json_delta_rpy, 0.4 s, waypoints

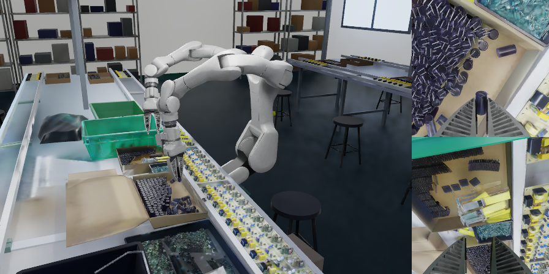R 541 -141 179, 13 58 -81, -98 21 -1, 39. L 511 206 74, -8 12 -99, -87 -48 1, 15. Camera 912 1686 826, -32 -88 -34, -94 34 0

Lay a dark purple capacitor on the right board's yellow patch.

{"right": {"position": {"x": -24.8, "y": 24.9, "z": 1.7}, "rotation": {"roll": 10.6, "pitch": -3.3, "yaw": 1.8}, "grip": 0.34}, "left": {"position": {"x": -2.3, "y": -1.2, "z": 42.6}, "rotation": {"roll": -12.5, "pitch": -4.6, "yaw": -20.5}, "grip": 0.01}}
